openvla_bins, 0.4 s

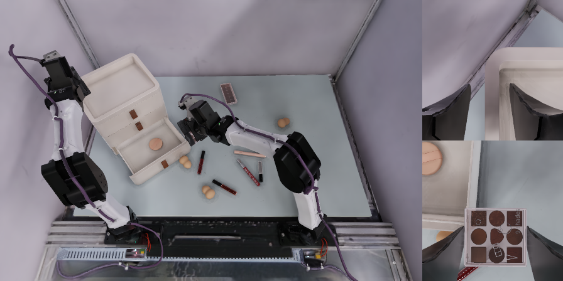R -66 -32 998, -49 -12 86, 74 -57 35, 69. L -487 -169 904, -51 -32 80, 79 -54 29, 45. Camera 949, -2 -51 -86

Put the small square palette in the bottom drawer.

94 138 121 129 126 127 188 128 128 128 128 128 128 134
